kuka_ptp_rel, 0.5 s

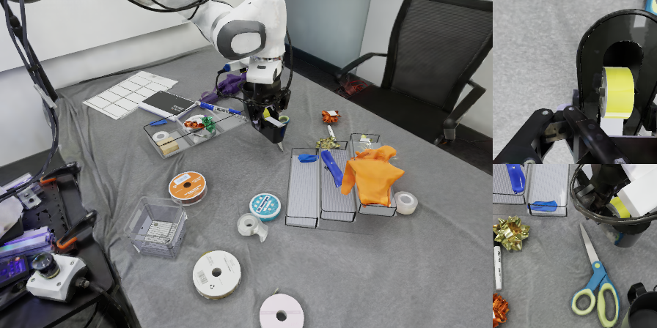R joints -6 48 -4 -82 4 130 83, 713 -122 91, -1 0 -100, 99 -11 -1, 57. Camera 262 -717 623, 39 62 -68, 82 -57 -5

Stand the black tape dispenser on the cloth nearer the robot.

PTP_REL {A1 0.08, A2 -0.22, A3 -0.10, A4 -0.19, A5 0.09, A6 0.03, A7 -0.05}
GRIP(17.0)
